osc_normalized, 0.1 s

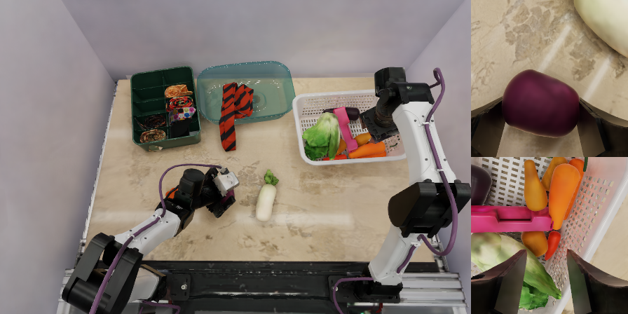R 442 -346 160, 18 -37 -91, -94 -35 -4, 49. L 283 106 37, 42 -67 -62, -85 -53 0, 74. Camera 46 52 921, 38 2 -92, 1 -100 -2

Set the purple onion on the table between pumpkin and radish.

[0.003, -0.010, -0.005, -0.013, 0.007, -0.012, -0.12, 0.000, 0.001, 0.003, 0.000, 0.000, 0.000, 0.19]
